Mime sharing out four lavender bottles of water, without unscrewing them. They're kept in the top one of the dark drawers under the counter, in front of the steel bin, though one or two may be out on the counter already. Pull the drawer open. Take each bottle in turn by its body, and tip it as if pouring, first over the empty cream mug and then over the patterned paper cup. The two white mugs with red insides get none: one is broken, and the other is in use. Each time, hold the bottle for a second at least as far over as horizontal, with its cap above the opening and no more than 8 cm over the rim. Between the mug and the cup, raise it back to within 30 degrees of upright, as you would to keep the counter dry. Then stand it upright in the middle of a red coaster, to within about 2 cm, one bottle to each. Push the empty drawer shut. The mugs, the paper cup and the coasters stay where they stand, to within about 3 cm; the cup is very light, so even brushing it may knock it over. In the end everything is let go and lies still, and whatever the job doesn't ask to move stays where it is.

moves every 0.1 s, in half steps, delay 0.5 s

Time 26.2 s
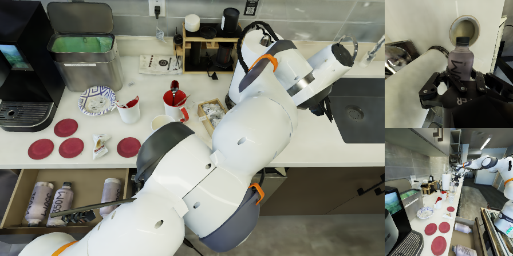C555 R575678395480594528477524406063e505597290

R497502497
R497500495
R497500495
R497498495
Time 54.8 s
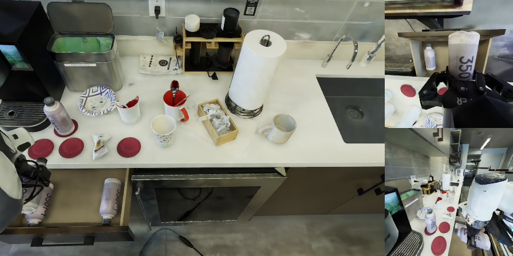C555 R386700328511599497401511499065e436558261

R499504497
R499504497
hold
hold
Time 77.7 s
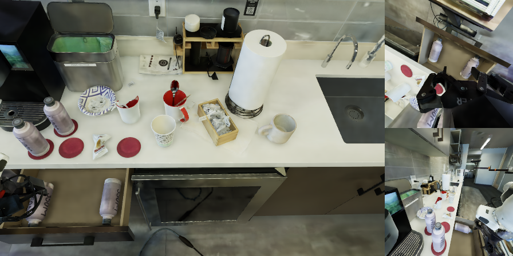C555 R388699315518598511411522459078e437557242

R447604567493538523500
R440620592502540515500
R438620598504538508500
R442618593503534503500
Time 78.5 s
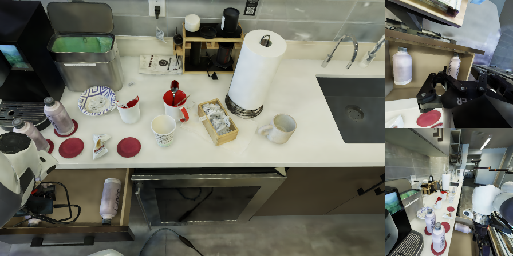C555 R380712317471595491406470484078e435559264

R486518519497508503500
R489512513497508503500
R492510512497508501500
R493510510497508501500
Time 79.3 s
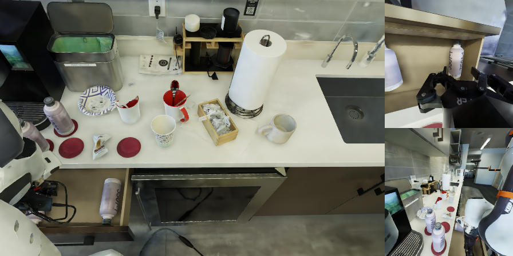C555 R373725327470595498405470495078e424568284

hold
hold
R501496498
R503496499
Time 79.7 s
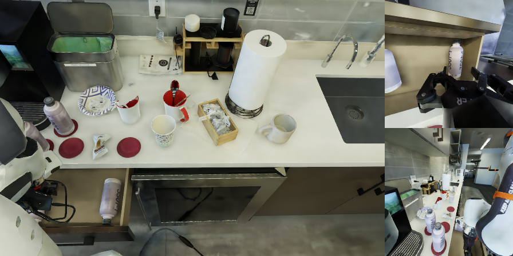C555 R373726328469595497405469497078e423569285

R503496499
R503496499
R503496499
R503496499
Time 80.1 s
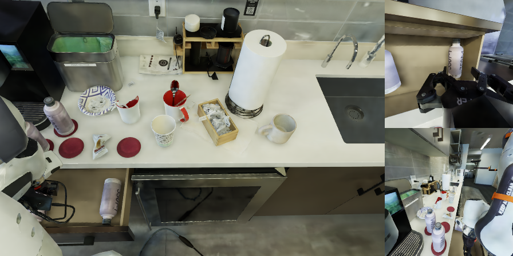C555 R372727329469595497405469498078e423569286

R503496499
R503496499
R503496499
R503496499
R503496499
R503498497
R503498497
R503500497
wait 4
R496506499
R494510498
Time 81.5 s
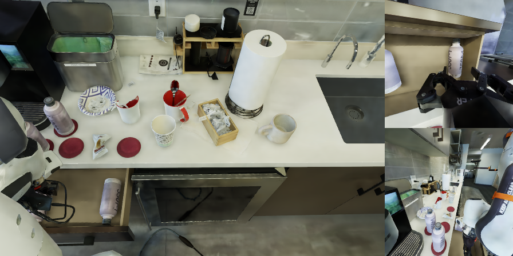C555 R373727329469595498405469498078e423569286

R490528499
R484544497
R479562500
R474576504
R472584510
R469588511
R469590511
R469592511
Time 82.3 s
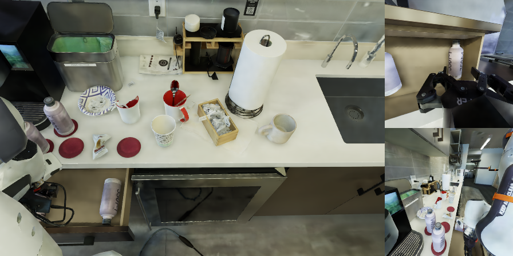C555 R372728327469595498405469499078e422570287

R469590511e470592581
R469588511e461588563
R472580510
R477574512
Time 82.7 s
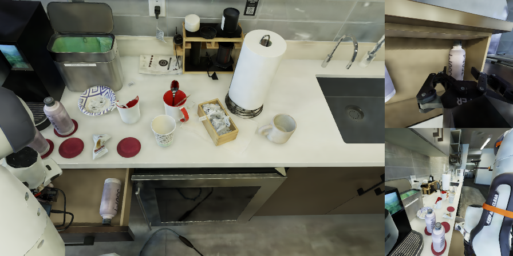C555 R370736326470595498405470498078e420577295

R482562509
R487552508
R491540508
R495530509
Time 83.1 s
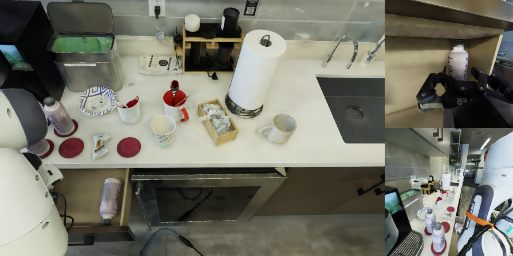C555 R366745326468595497405468499078e417586304

R495528509503496499460
R498528508501496498460
R498528506501496498460
R499528504501496498460
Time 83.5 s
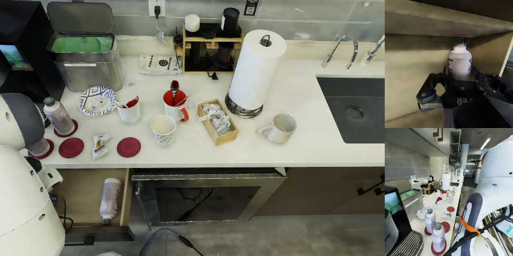C555 R364750326469595497405469499078e413591306

R499528504501496498460
R499528504501496498460
R499524504501496498460
R498520506
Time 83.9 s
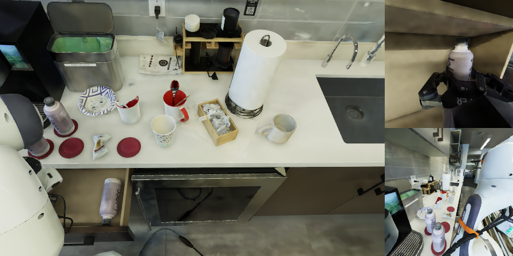C555 R364751327469595498405469499065e412592306

R500498508
R499476510
R501442509
R505412506499500502490
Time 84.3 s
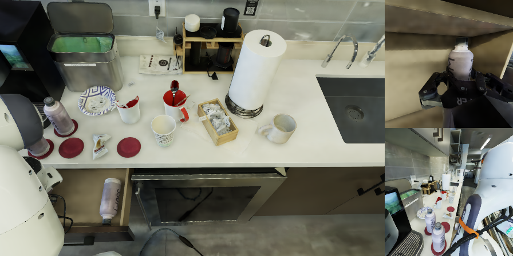C555 R364751327469595498405469499064e413591306

R509380497498500506490
R506358487498498514490
R511344485497498518490
R513340485498498520490
R516346484496498520490
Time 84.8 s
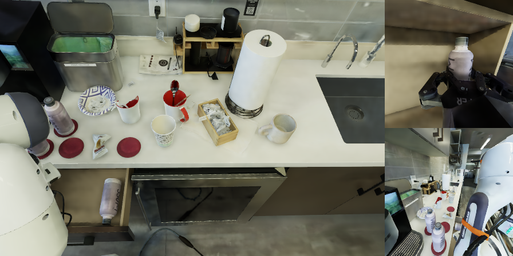C555 R363748330469595498405469497064e416589306

R516352484496498520490
R515374486497498518490
R515392486497498516490
R512422487496498511490
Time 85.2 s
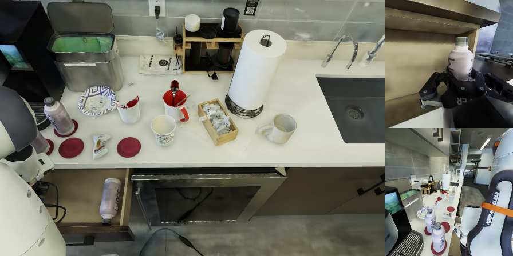C555 R361729331463593498407463498064e421575293

R509446490498496508490
R507470492496496505490
R504486495
R503494497
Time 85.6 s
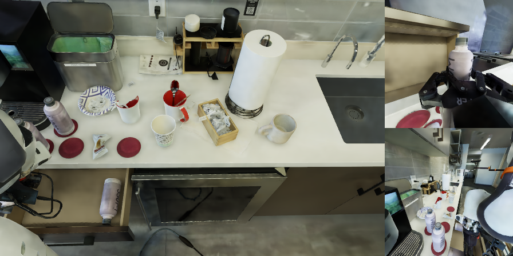C555 R362709330454589498411454498064e430563275

hold
hold
hold
R499496502
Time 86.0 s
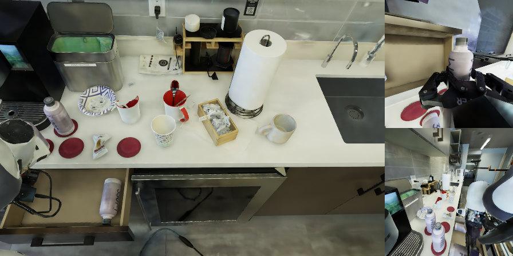C555 R363701329451587499413451497064e434559265

R497496503
R495496503
R495498503
R495498503
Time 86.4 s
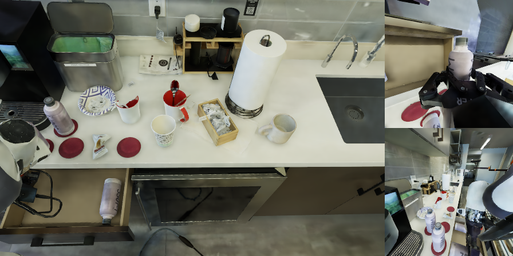C555 R363701329450587498413450497064e434559265

R495500503
R497500503
hold
hold
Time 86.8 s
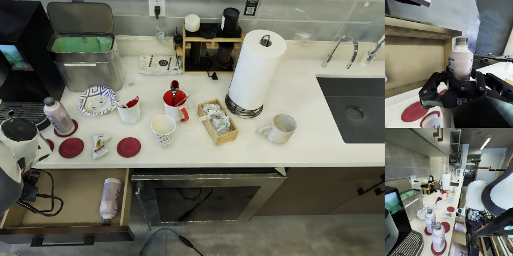C555 R364700328450587496413450497064e434559265

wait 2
R516496501497506503490
R532490504495510509490
R575474509490522520490
R613460512486532531490
R649446513485540541490
R665436514486544546490
R668430511487546548490
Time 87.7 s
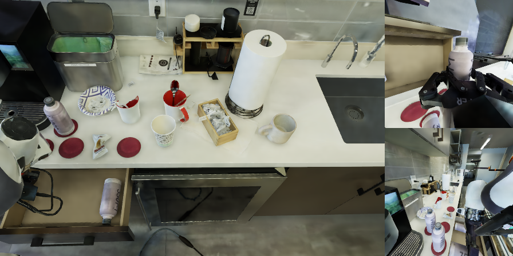C555 R364700329449586496414449498064e435559264

R663430507487548548490
R660432504488548546490
R658436503486546546490
R657438507484546545490
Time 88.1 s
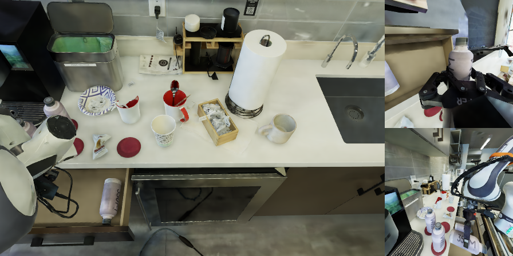C555 R379696333437578497423439518064e440558260

R656442511482546545490
R657446515478548543490
R658452524477546545490
R662460530476546545490
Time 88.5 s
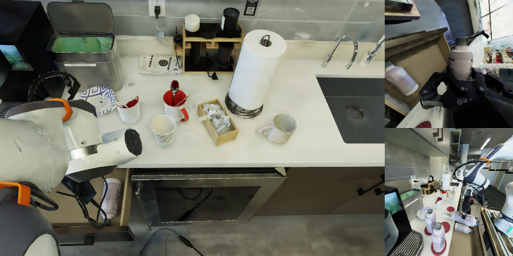C555 R405686336420560509448425542064e448556253

R667470536473546546490
R671478537473544546490
R674484540473544546490
R675490542473544546490
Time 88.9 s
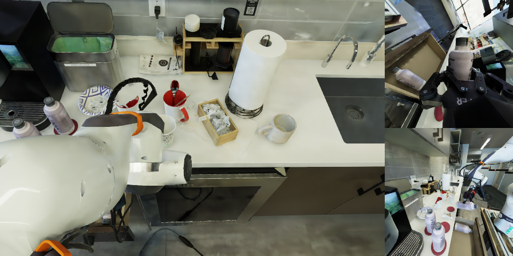C555 R429675337412540525480421557064e454557251

R677492549472546548490
R679498552474546549490
R678500554474546549490
R680506554474546549490
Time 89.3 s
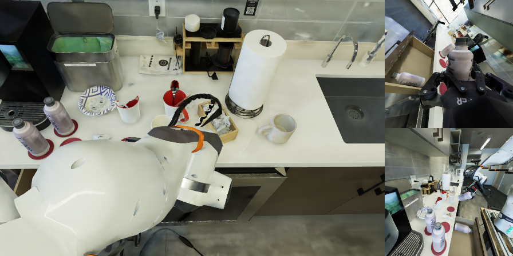C555 R453667341413523544514427566064e460558257

R682508555474546549490
R683508553474546549490
R683508553476546549490
R683508551476546549490
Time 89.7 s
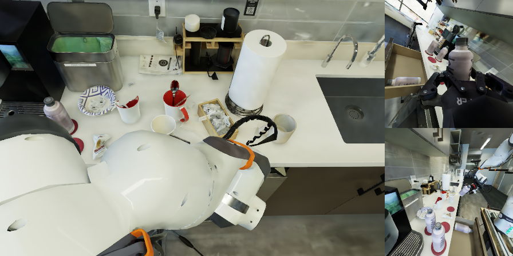C555 R475662345420510559542440568064e468561266

R683508551476546549490
R681508550476544551490
R679512550474544550490
R669522557471540554490
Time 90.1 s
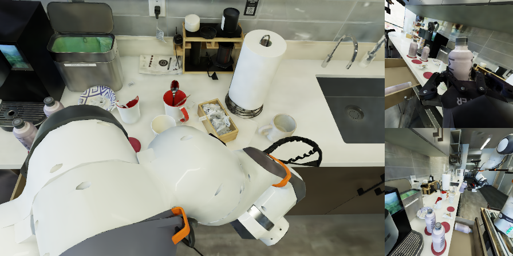C555 R504659352438500578573465558064e477566274

R659530562468536557490
R641542573465528565490
R627552582465524571490
R614564590466518575490
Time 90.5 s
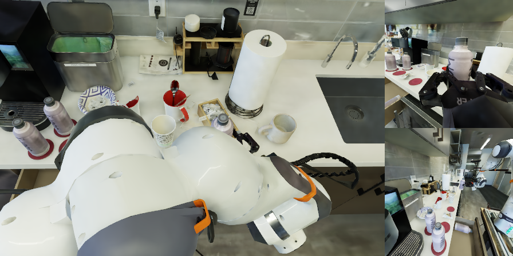C555 R530657358458495590590492542064e483570278

R607570594465514579490
R602574595464512581490
R601574592464512581490
R591570583466512582490
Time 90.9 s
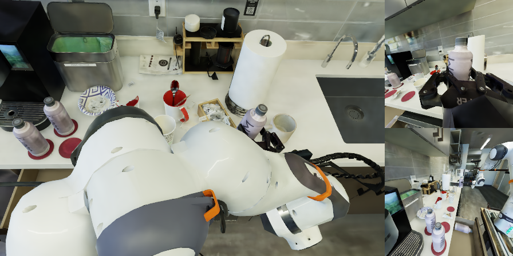C555 R552656364474499596594524526064e486574281

R583568576468512582490
R567564561467510584490
R552560548469508585490
R534556534470506583490
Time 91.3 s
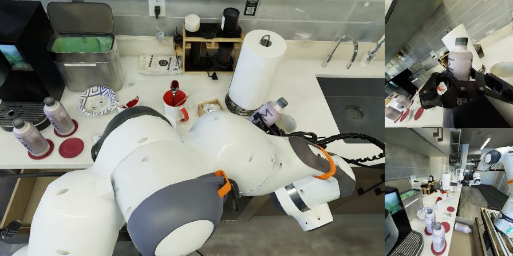C555 R565661376478506597577562514064e491580287

R520554523470504581490
R512548516473504571490
R507542513476504562490
R505536512484502545490
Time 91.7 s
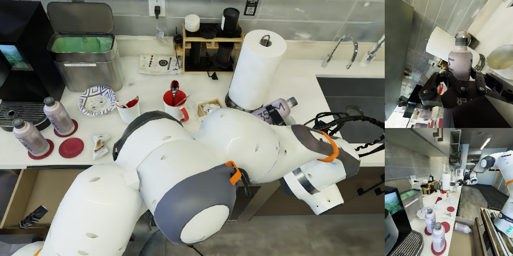C555 R574666384477512597544590500064e496588292

R503530511489502534490
R503526511493500521490
R503524511496500511490
R503524511
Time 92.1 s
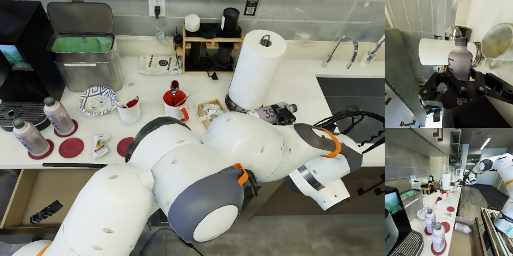C555 R576670386473515595506599486064e499593293

R501522511
R501522511
R501522511
R501522509
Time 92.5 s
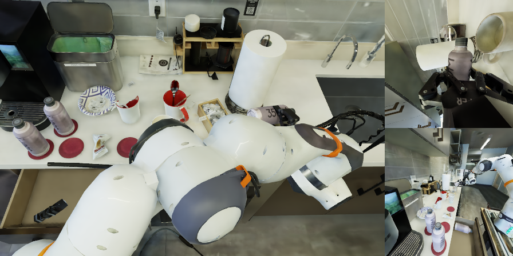C555 R576672386471516594490598481064e501594293

R504516508
R505508504
R505502504
R504498501
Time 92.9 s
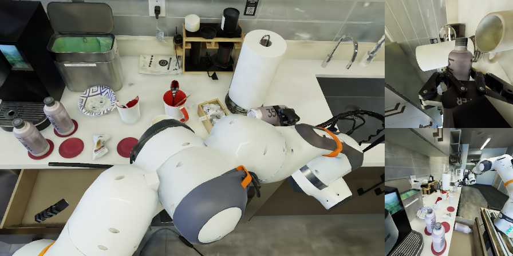C555 R576672387470516594488597480064e501595293

hold
hold
hold
hold
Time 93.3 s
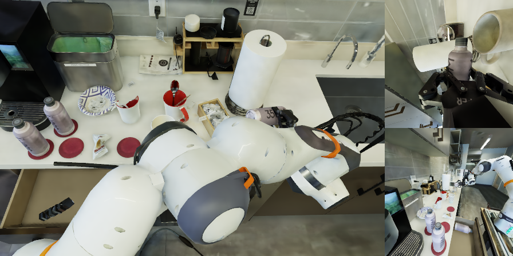C555 R576675387470516594488597480064e502597293

hold
hold
hold
R498496499502500492490
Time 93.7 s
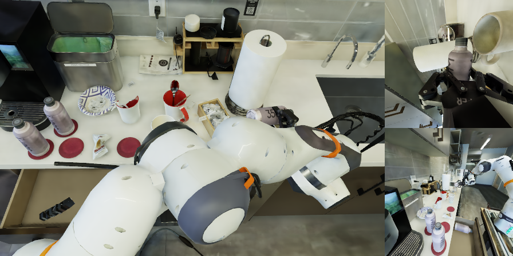C555 R576675388470516594488597480064e502597293

R500494500505500485490
R502490501512500462490
R504484501518500443490
R501478503522502429490
R496476501526502422490
R475470494529500421490
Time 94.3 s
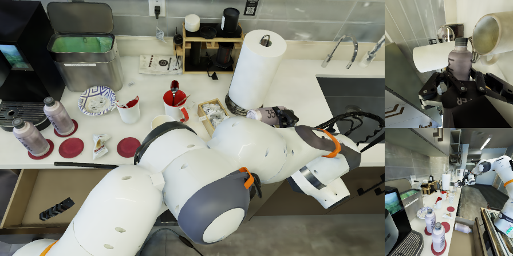C555 R577675388470516594489597480064e502597293

R458468487530498419490
R432462477531498420490
R411454470533496422490
R384446462535494423490
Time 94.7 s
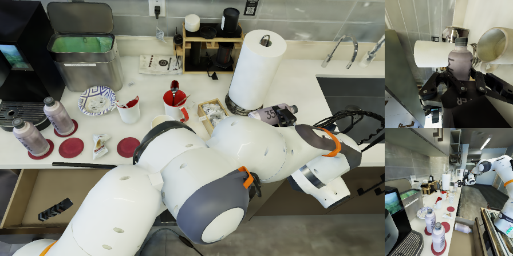C555 R578674388473516595510598486064e502596293

R365438456536492425490
R352432451540490427490
R345430445539488428490
R344430443539488428490
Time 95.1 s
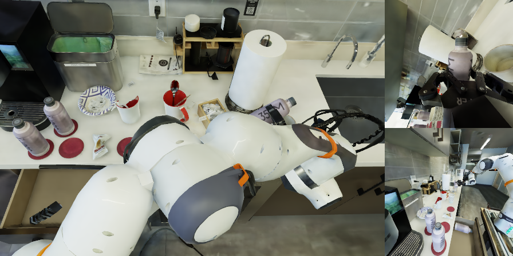C555 R575671388476513596548588500064e499592293

R343432440537488428490
R340440442527486439490
R340448444515484452490
R338470447491484481490
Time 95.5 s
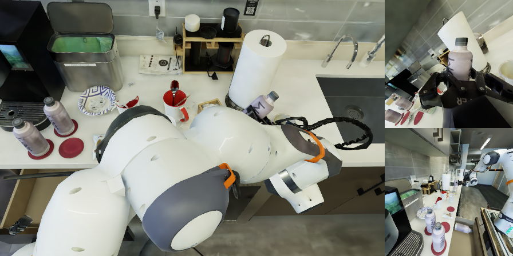C555 R558665384474507596580558517064e491581288

R341490452470484503490
R340504456452486519490
R341508459442486532490
R342510461438488537490
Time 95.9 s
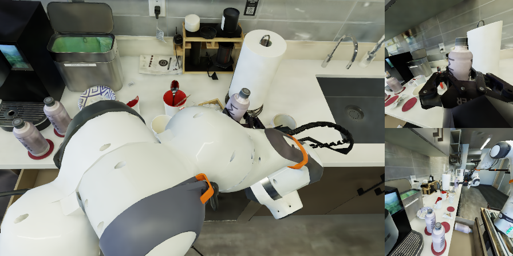C555 R537658379468502595592525531064e481571281

R345512460437488541490
R351516460434488542490
R358520460434490542490
R375520463432492542490
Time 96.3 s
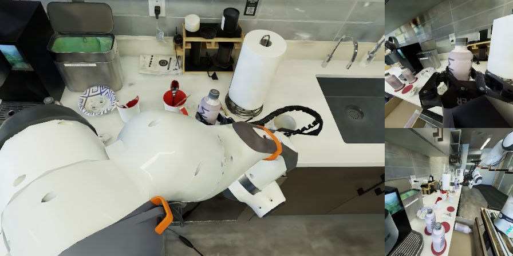C555 R514659374458517589589530536064e470563271

R391518466430494543490
R419516470428496542490
R439516473426498542490
R464510480427500540490
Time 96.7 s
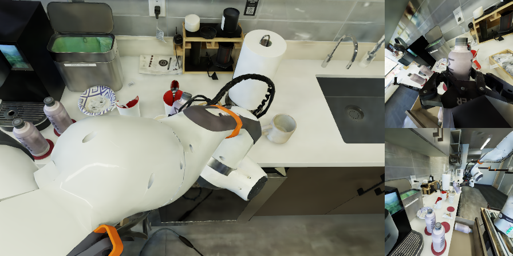C555 R492662370446536576577557528064e461558262

R478508485428500542490
R490508491436500539490
R495512494442500536490
R499510497456498528490
